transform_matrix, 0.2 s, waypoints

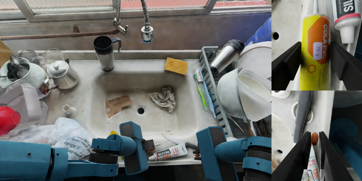R 357 -292 44, 0 0 -100, -100 0 0, 12. L 393 -96 22, 5 -34 -94, -99 -15 0, 41. Camera 342 -40 615, 44 -5 -89, -4 -100 4
right matrix: 0.001 -1.000 -0.001 0.357 -1.000 -0.001 0.001 -0.292 -0.001 0.001 -1.000 0.044; gripper: 0.012
left matrix: 0.142 -0.989 0.053 0.393 -0.927 -0.151 -0.343 -0.096 0.347 0.000 -0.938 0.022; gripper: 0.041

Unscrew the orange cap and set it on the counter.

right gripper: 0.009
left gripper: 0.037
